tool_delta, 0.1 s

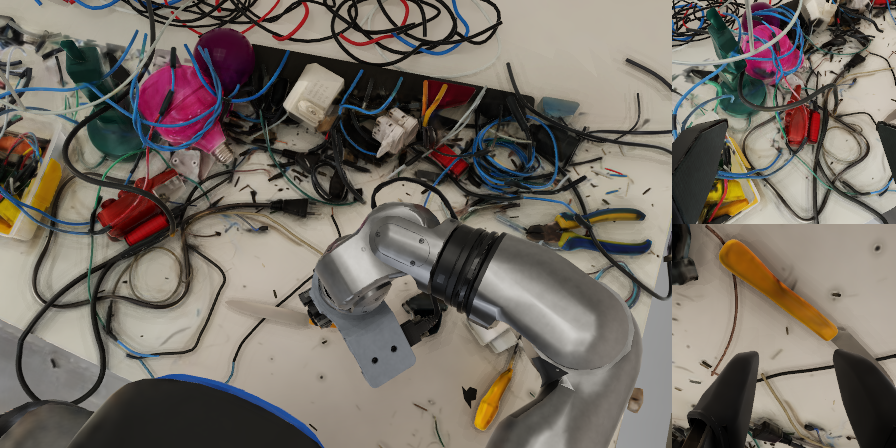R 7 630 110, -1 100 -1, -86 -2 -51, 41. L -327 458 190, 62 58 53, 67 -3 -74, 82. Camera 696, 0 95 31, 100 0 0

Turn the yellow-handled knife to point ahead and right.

R501496499502501452499 L500500500
